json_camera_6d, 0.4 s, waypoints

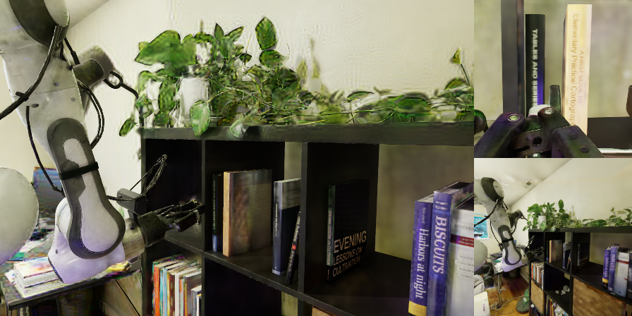R -108 132 847, 76 -28 59, 63 5 -78, 53. Camera 346, 1 -100 -7
{"arm": {"position": [-0.108, 0.132, 0.847], "rotation": [-0.186, -0.958, -0.218, 0.627, 0.055, -0.777], "gripper": 0.053}}

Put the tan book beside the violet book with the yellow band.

{"arm": {"position": [-0.114, 0.150, 0.843], "rotation": [-0.155, -0.968, -0.196, 0.607, 0.063, -0.792], "gripper": 0.054}}
